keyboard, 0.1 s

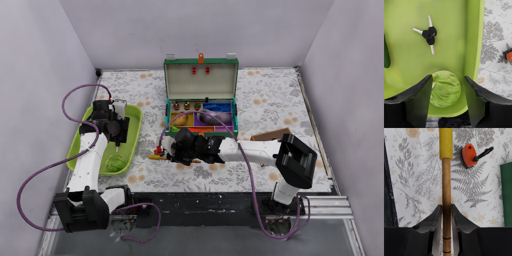R -88 858 373, -70 69 18, 12 -13 98, 11. L -319 818 455, -4 85 52, 99 11 -10, 45. Camera 972, -2 86 52, 100 3 0

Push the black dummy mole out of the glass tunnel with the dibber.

R> d7 r7 w5 i1 q1 x11 L> d4 r3 s2 i1 e1 j1
